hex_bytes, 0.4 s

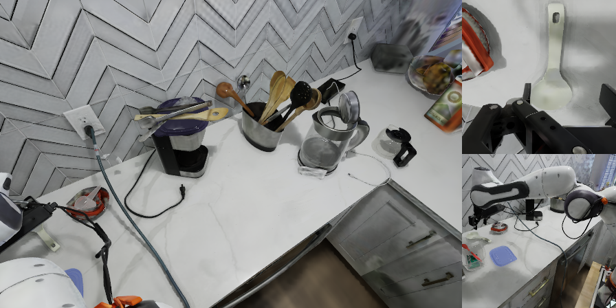R -600 646 251, -24 96 16, -60 -2 -80, 73. Camera 761, 0 78 63, 100 0 0

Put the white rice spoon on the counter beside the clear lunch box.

80A8008188077F9804000
